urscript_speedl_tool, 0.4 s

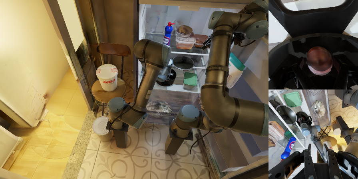R 420 525 786, -44 86 27, -42 7 -91, 36. L 309 1091 1078, 9 93 36, -97 0 25, 82. Camera 1384, 0 77 64, 100 0 0

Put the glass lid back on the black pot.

speedl(in_tool([0.000, 0.000, 0.000, 0.00, 0.00, 0.00]), a=5) # right
rq_move(150) # right
speedl(in_tool([0.000, 0.000, -0.101, 0.00, 0.00, 0.00]), a=5) # left
rq_move(18) # left
